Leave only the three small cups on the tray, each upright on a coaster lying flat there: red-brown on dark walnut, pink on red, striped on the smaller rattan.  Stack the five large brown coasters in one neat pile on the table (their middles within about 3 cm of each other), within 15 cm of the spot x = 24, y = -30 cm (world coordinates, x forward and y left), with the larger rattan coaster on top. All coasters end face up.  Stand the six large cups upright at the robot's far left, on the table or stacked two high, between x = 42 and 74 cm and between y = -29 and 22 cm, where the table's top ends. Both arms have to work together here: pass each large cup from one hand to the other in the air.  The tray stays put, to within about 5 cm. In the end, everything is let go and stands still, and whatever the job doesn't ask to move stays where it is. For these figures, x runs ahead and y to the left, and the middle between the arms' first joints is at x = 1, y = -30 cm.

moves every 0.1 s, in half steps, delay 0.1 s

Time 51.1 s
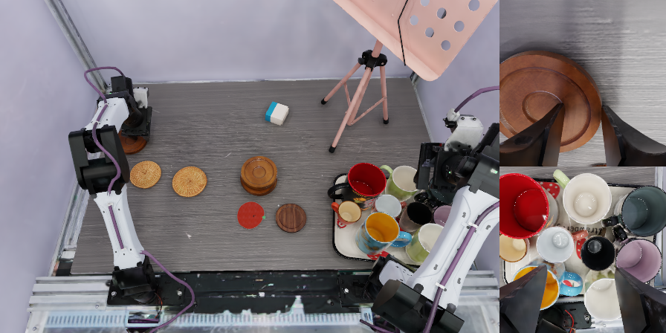C560 R599674345505577563600499494065 L402733417495591540600506500037

L509440491500500497487
L509428491
L510416490495500497490
L504418501
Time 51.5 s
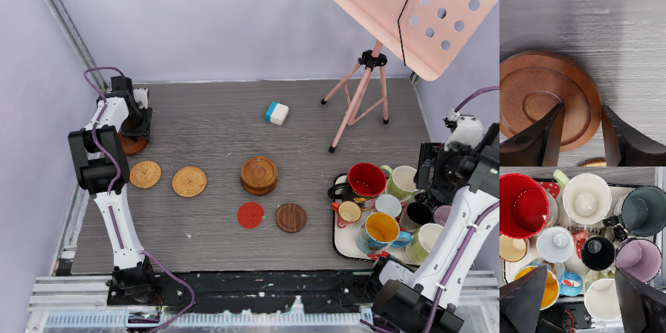C560 R599674345505577563600499494065 L402733415496593537600505499037

L501424513507500500490
L500440514510500500490
L501450513509500501490
L498448516512498501490
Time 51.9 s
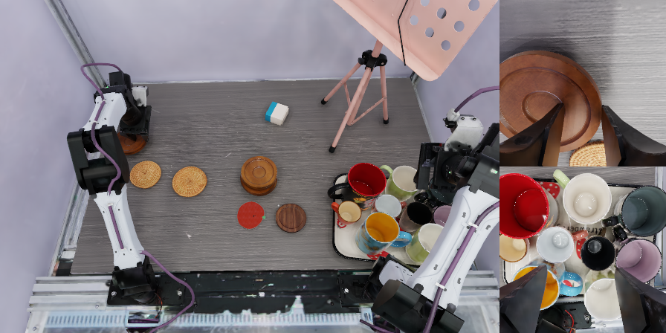C560 R599674345505577563600499494065 L403729414497594534600503499037

L499448519513498502490
L498448520513498502490
L497452518513500502490
L498460513510498503490
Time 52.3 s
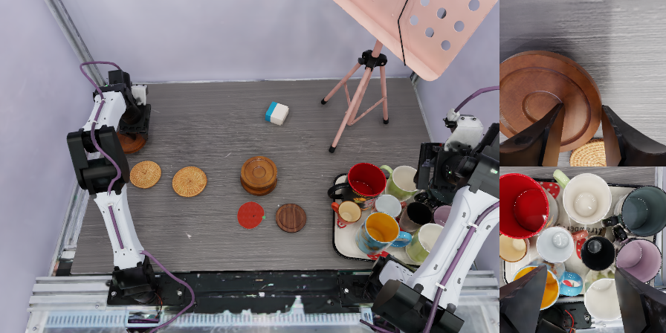C560 R599674345505577563600499494065 L403727415497594535600504499037

L498472506506498502490
L499484504
hold
L498508496
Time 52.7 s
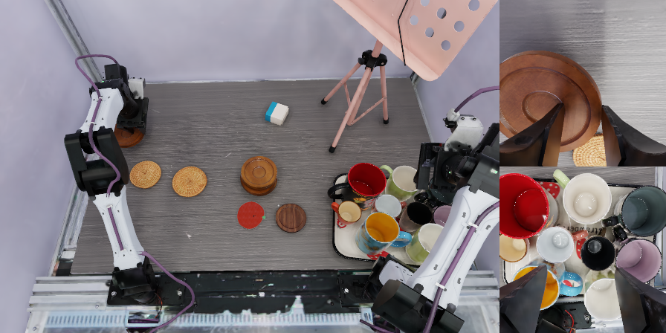C560 R599674345505577563600499494065 L402722417496592539600504499037

L499510494
L500510497
L500508497
L500510497
L500508497
L501508498
L501508498
L500508497
L525492493503508500490
L548474488507516500490
L589466468506526502490
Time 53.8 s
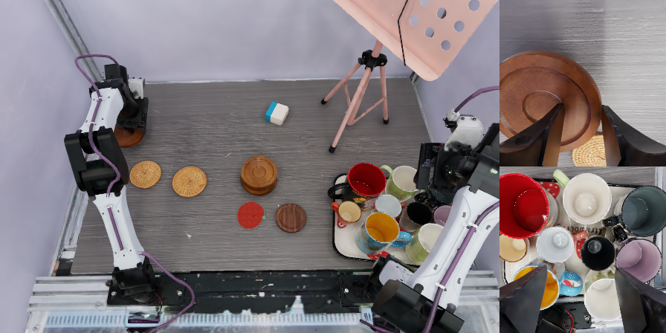C560 R599674345505577563600499494065 L403723416497592538600504499037

L624448461509536501490
L650442452509544501490
L657450442507546500490
L654464436503546500490
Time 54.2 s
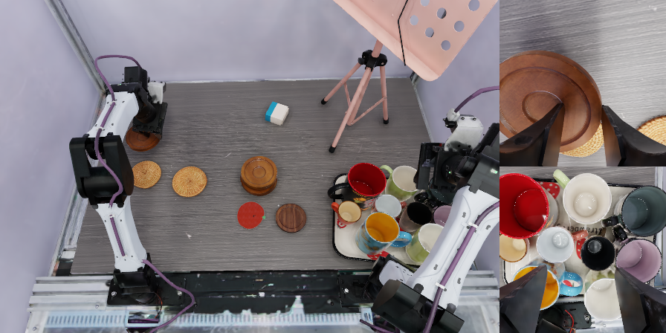C560 R599674345505577563600499494065 L421717408502592539599504484037

L651476433500546500490
L643484437500544500490
L637490438499542502490
L625496439499538502490
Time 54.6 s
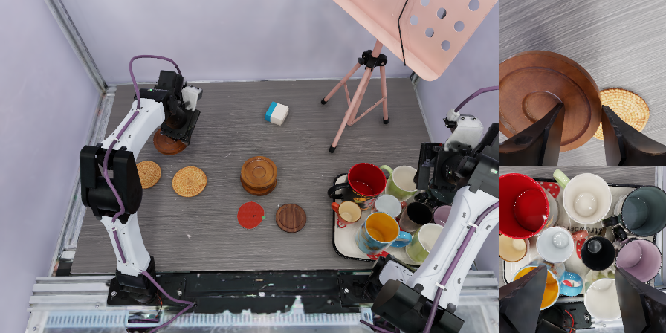C560 R599674345505577563600499494065 L445712399511592538593504463037

L617500443499536502490
L607506446500532500490
L600508449500530500490
L595510453500528500490
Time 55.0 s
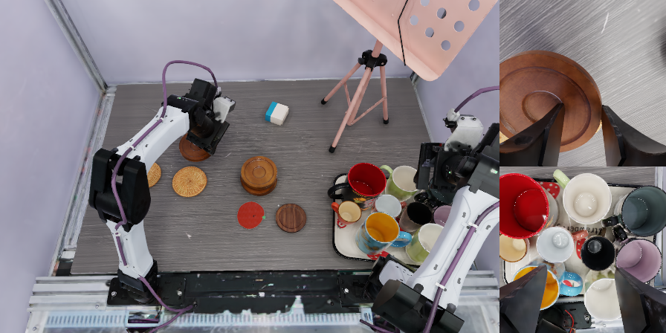C560 R599674345505577563600499494065 L464712391518592534584504445037

L591508459501524498490
L588510462503524500490
L586514466503522500490
L586518466503522500490
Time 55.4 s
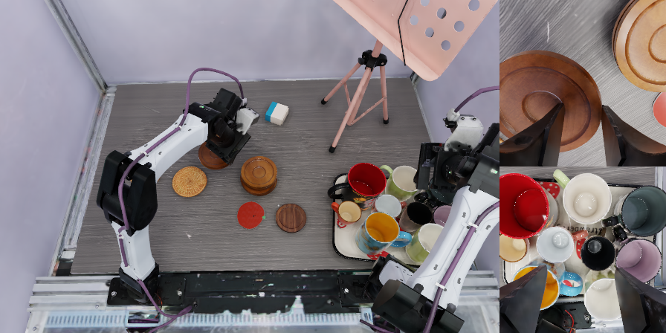C560 R599674345505577563600499494065 L478713383523592531575504434037

L585522467500522500490
L586526468500522500490
L587530471499522502490
L593528476502522501490
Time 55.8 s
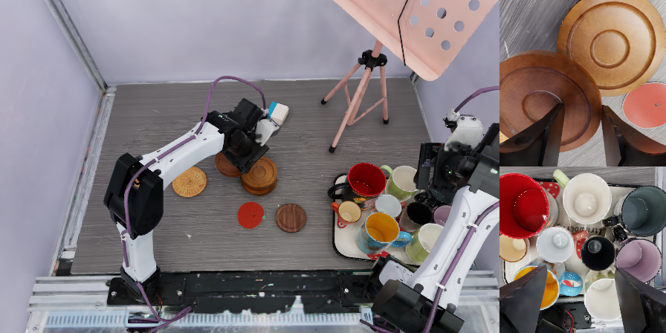C560 R599674345505577563600499494065 L490714376527592528566503425037

L597522481504522498490
L586524490505518496490
L570528498505514496490
L543534506503508500490
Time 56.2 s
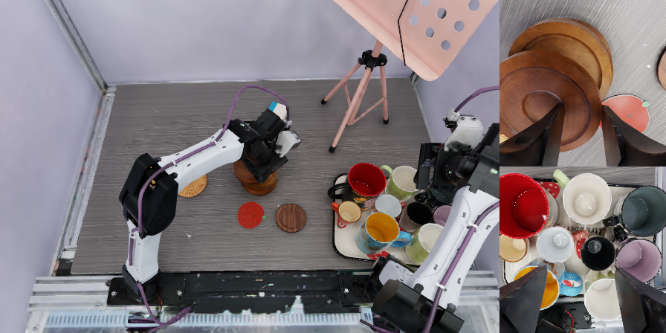C560 R599674345505577563600499494065 L502716371530592525557503418037

L523538506
L514530508
L513524507
L508524503
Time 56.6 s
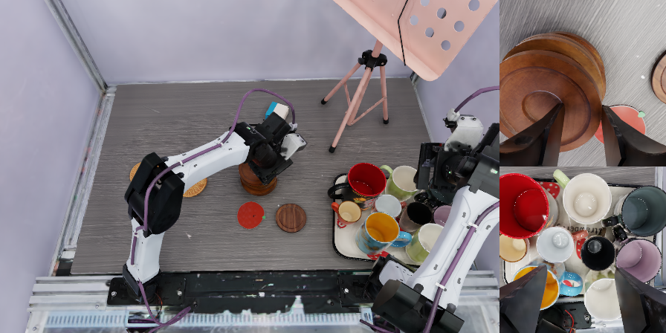C560 R599674345505577563600499494065 L505718372531592525556504417037

L504526501
L503526500
L500524497497502505490
L500516497
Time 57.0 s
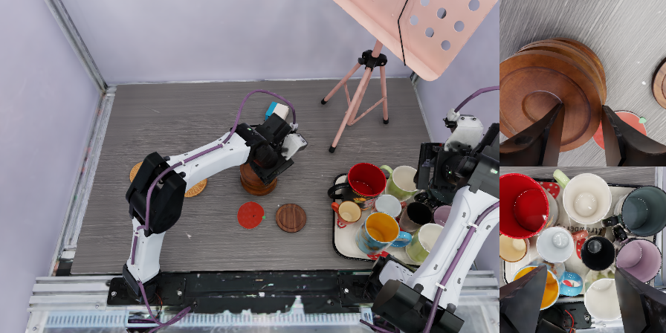C560 R599674345505577563600499494065 L506721372531592525556504417037

L500504497
hold
hold
hold
R487500505502500501494 L500500497497502500519
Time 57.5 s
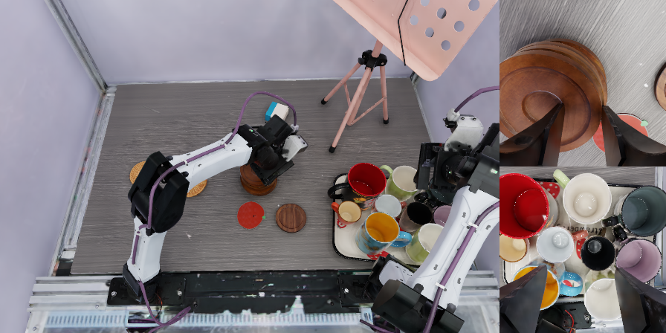C560 R599674345505577563600499494065 L506721372531592526556505417037

R474498509502498501494 L500500497499500502519
R452498515502494501500 L500500497499500502516
R437498519502490501500
R428500522504486501500 L500492503
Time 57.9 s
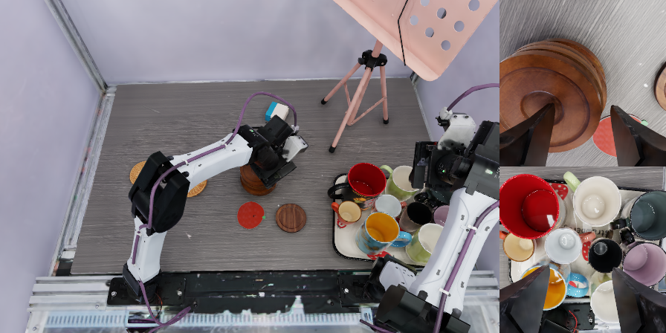C560 R594673347501577564600499498060 L506722372530592525556504417055

R427500524504486501500 L505488506
R423500526504484501500 L509476509
R420496529507482500500 L510464510500500497500
R415496533507482500500 L489440502495494497500
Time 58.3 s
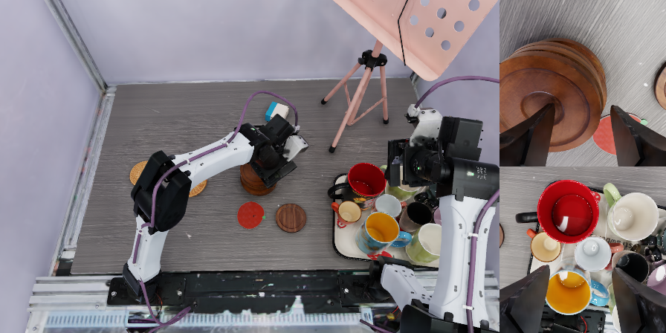C560 R580673350491576564599500514060 L506721372529593524555504417055

R411498535509480501500 L467422491488488496500
R400496540509476501500 L425432495481474492500
R391494543510472503500 L390440505477460484500
R369492549512464504500 L356452513476450483500
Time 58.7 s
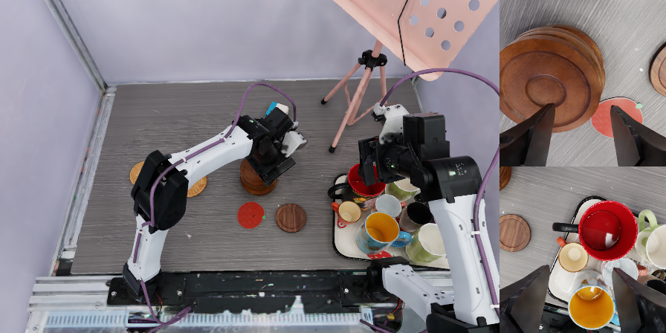C560 R564672352478573564595500532060 L502717372527594519558499419055

R351488554515458506500 L338462510474446481500
R333490558520452507500 L345478507476448483500
R321486561525448510500 L354492501475450480500
R318492559527446514500 L358506502476452478500
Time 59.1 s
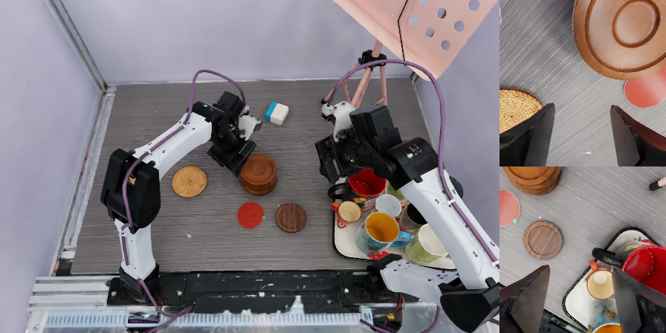C560 R541677358462575555583501556060 L477715376527595514578487438055

R318500559527446517500 L360512503479452478500
R323522555526446516500 L363518503482454477500
R326538548523446516500 L367522501485456477500
R332554540520444514500 L382520500488460479500
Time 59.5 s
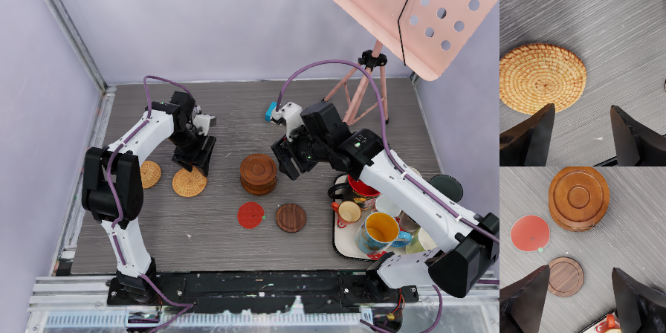C560 R516684365446571546565500576060 L453721377530595508590475465055

R337570531515444510500 L397522500490466483500
R343582523511444508500 L424520503492474487500
R346584520510444507500 L444524499493480490500
R344572522511446508500 L473518496494490491500
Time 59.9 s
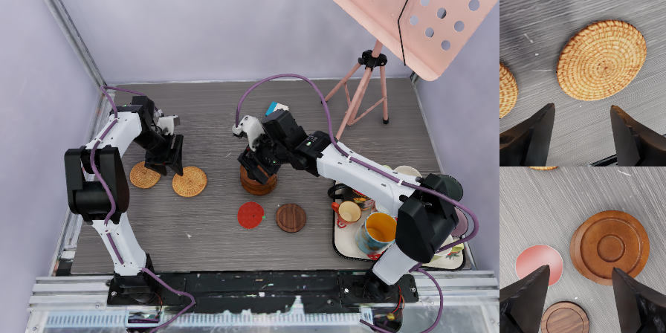C560 R495701369437571531544500590060 L435724378533594510594468486055

R344562526512446511500 L491508496497494493500
R358552524509452511500 L501502496499498494500
R374550521506458509500 L502500497
R402534516504472508500 L502500497
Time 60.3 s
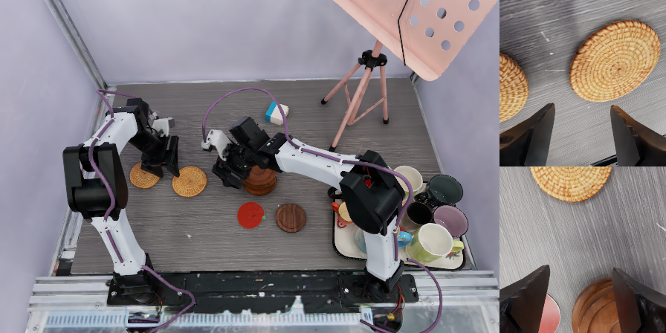C560 R475717373433572516523500597060 L433725377533594509594467489055

R421520517504482508500 L502500497
R448500507504488508500 L502500497
R463486503504492508500 L501500496
R475482497504492508500
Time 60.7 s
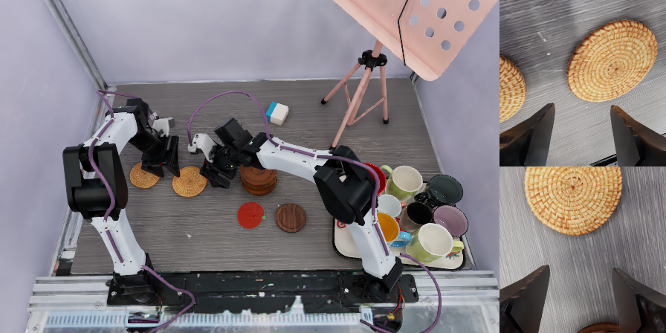C560 R467724376432572511516500599060 L433725377535593508593466489055

R476480495504492508500
R475480497504494508500
R475482497504494508500
R478482497504494505500
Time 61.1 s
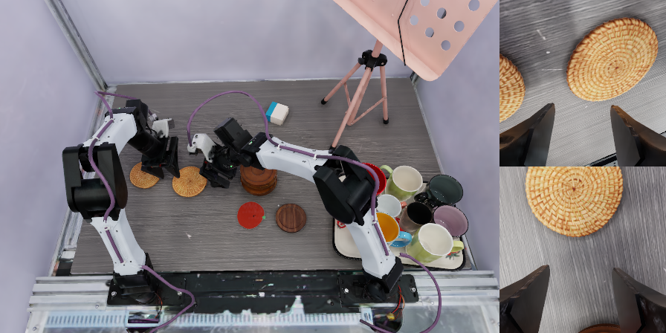C560 R466723375431572510515500599060 L433726377536593508593465490055

R484488498502496504500
R493496500
R500506500
R503510500
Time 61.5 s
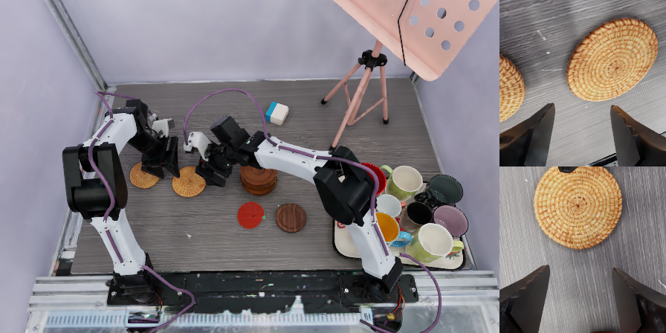C560 R463720375429569510513499599060 L433726377536593508593465490055

R504508501
R504504501
hold
hold
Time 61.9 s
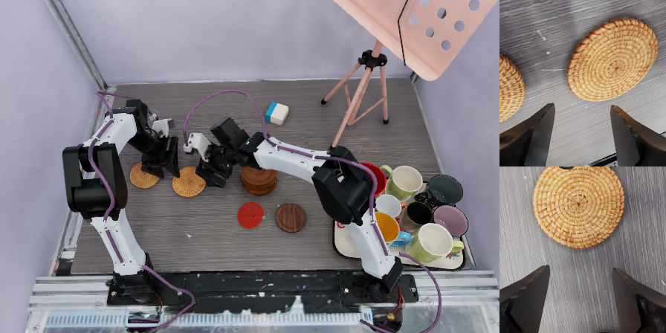C560 R463722375429570510513499599060 L433726377536593508593465490055

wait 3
R489512505503502502500 L499498502502500501476
R474524509507502507500 L499498502502500501476
R468544507505502506500 L500498507504500501483
R468566500 L498500513507500500500
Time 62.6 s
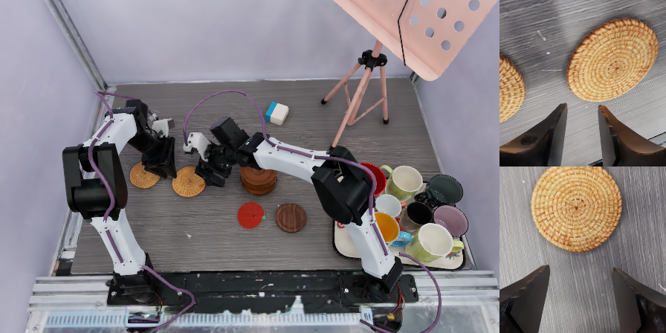C560 R461722376428568511513498599060 L433726377536593508593465490031

R481570492498502496500 L499518522507500500500
R493560490496502495500 L500536527509500501500
R500546493496504495500 L500544520504500501500
R501536496498504496500 L503548510498500499500
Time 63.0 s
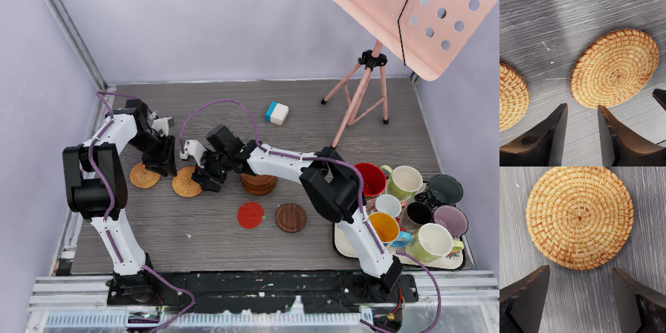C560 R458730375427568509511498599060 L433727379535593512593466488031

R503530495498504496500 L503546500493500500500
R506530492496504495500 L504544491488500499500
R507526493498504496500 L503534490490500500500
R507524493498504496500 L503526492491500499500
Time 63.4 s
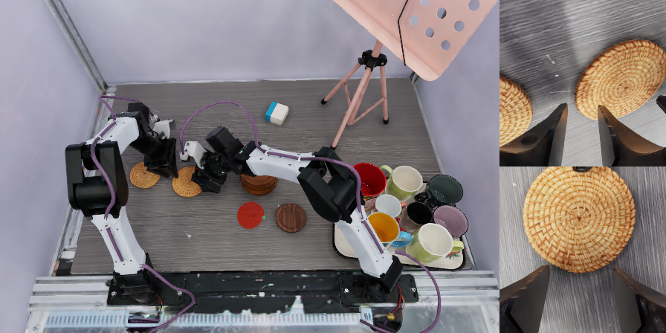C560 R458731376428568509511498599060 L433731380535593512593466489031

R507524493498504496500 L502522494493500500500
R506524492496504495500 L502520497493500500500
R507524493496504495500 L502520497493500500500
R507522493498504496500 L502520497493500500500
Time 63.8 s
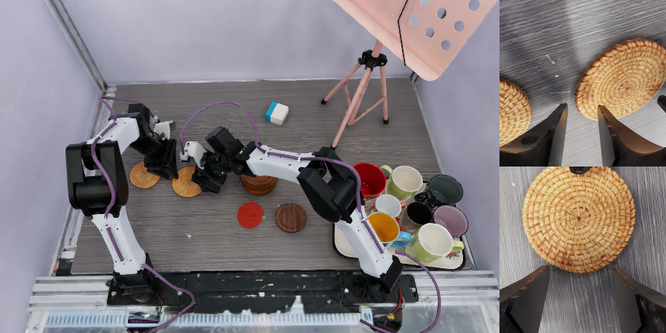C560 R458732376428568510511498599060 L433732379535593511593466489031

R506518495 L502518497
R502510497 L500510500
R503508495
R506508495
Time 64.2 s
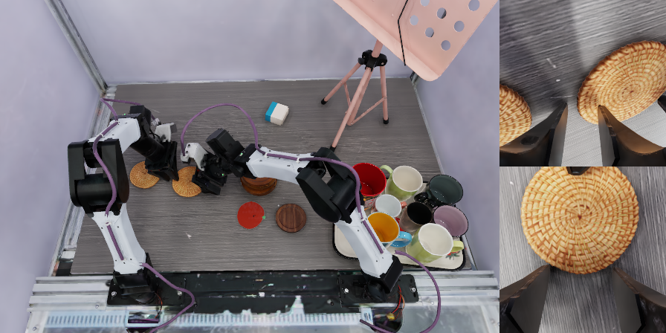C560 R458733375427568510513499599060 L433733379536593509593465490031

R506508495
R506508495
R506508495
R506508495
R506508495
R506508495
R506508495
R506508495
R506508495 L502502501
R506508495 L503500502
R506508495 L510500503
R506508495 L515500503500498500500
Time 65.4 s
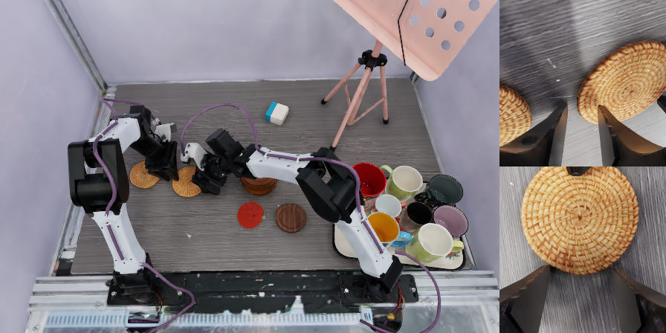C560 R458733375427568510513499599060 L433733379536593509593465490031

R506508495 L520500502
R506508495 L526500501
R506508495 L530500499
R506508495 L531500498
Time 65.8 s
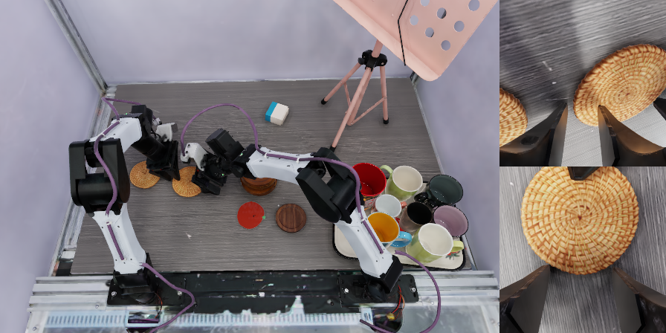C560 R458733375427568510513499599060 L434733379536593509593465491031

R506508495 L529500494
R506508495 L529500491
R506508495 L523498489
R506508495 L519498487
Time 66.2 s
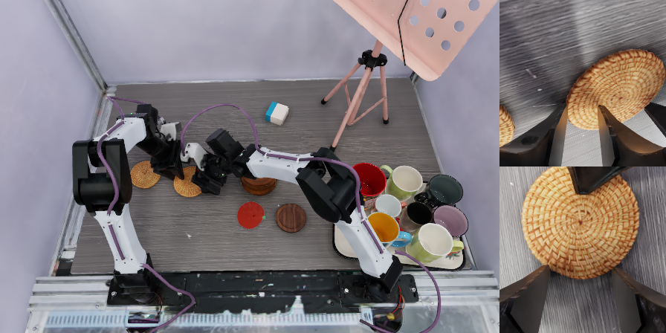C560 R458733375427568510513499599060 L437733380536593509593465491031

R506508495 L521492488501504498500
R506508495 L524488487502506497500
R506508495 L527480487501506488500
R506508495 L531472488502508480500
R506508495 L535462488502510467500
R506508495 L540452489504512454500
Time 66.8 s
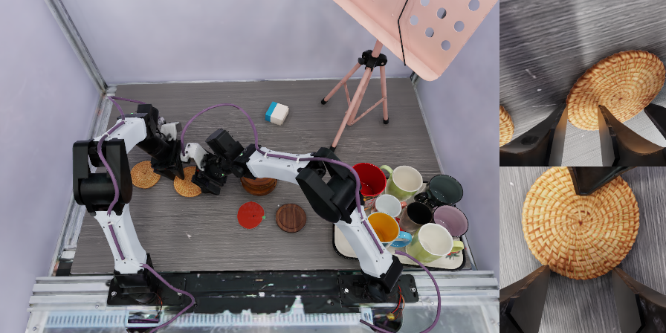C560 R458733375427568511513499599060 L437733380536593509593465491031

R506508495 L540442489503510441500
R506508495 L540436492502510432500
R506508495 L538432495502510428500
R506508495 L538430495502510425500
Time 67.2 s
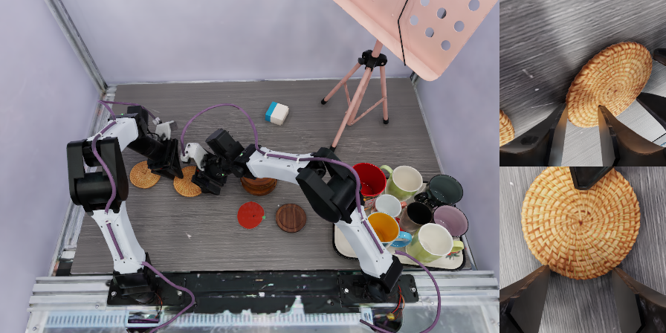C560 R458733375427568511513498599060 L437732380552585509586449489031

R506508495 L536430494502510425500
R505508496 L533430494502508425500
R503508495 L530434492498506430500
R505508493 L527438490495502435500
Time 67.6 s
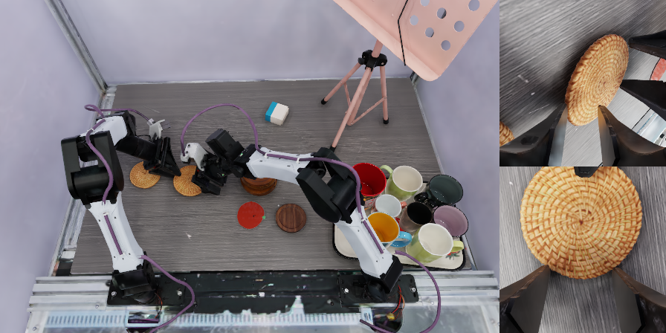C560 R458733375427568511513498599060 L437730380572569507569429488031

R503508495 L529442487490498449500
R503508495 L533446484486496458500
R505508496 L534448487488496472500
R503508495 L531452495494496481500
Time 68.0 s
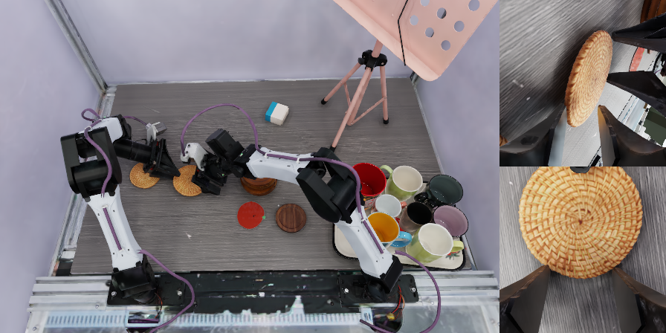C560 R458733375428568511513498599060 L437729379583555504555417493031

R503508495 L528458498498498489500
R503508495 L528460495500500490500
R503508495 L526462494500500490500
R503508495 L521462495501500491500
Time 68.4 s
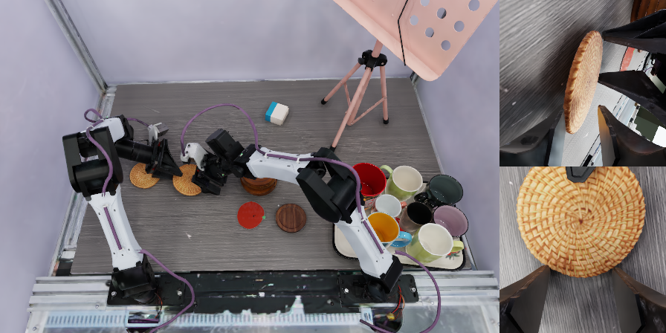C560 R458733375428568511513498599060 L439728378585553503553415495031

R503508495 L518464496500498490500
R503508495 L515464496500498493500
R503508495 L515464496500498493500
R503508495 L515464496500498493500
R503508495 L515466496500498493500
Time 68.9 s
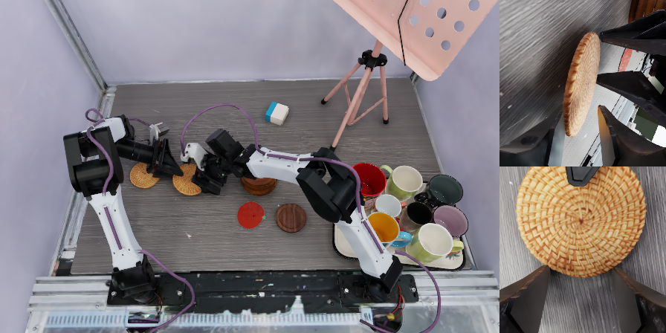C560 R458733375428568511513498599060 L440728378586552502552415495031

R503506495 L511468495502498494500
R503506495 L506474495
R502506497 L502482497
R502506497 L500492500
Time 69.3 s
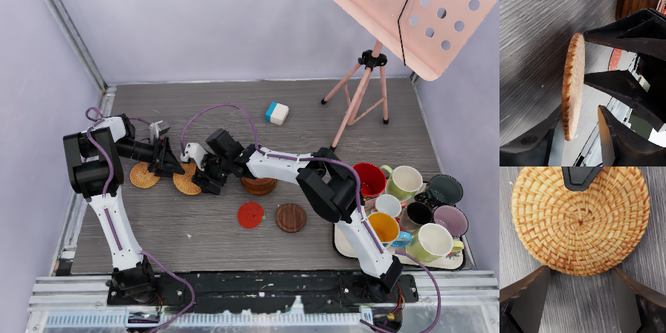C560 R458733375428568511513498599060 L442724378587549503549413495031

R502506497
R502506497 L498506499
R502506497 L497506500
R502506497 L498506499
R502506497 L497506500
R502506497 L498506499
R502506497 L497506500
R502506497 L497506500
R502506497 L497506500
R502504497 L497506500499502502470
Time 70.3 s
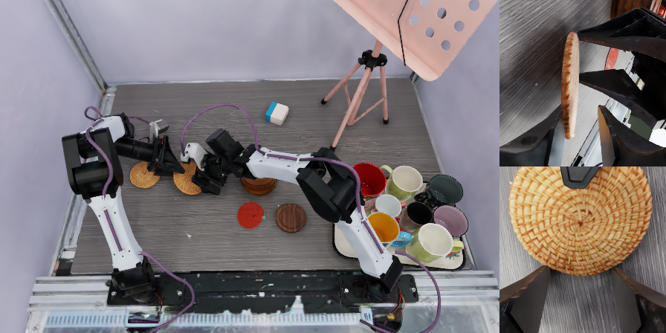C560 R458733375428568511513498599060 L442723378587549504549413495031

R502504497 L497504500499502502470
R511502495 L497506500499500502481
R521498495500498497500 L503500500497500498495
R529486494 L503500500497500498495
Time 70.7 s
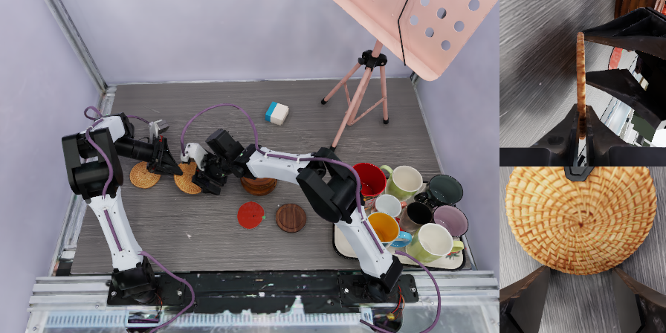C560 R458733375428568511513498599060 L442723378587550504550414494006

R537474492 L502500501498500499495
R543442494500498500500 L498486503
R547410499 L494472505503502500495
R541400505 L489452505
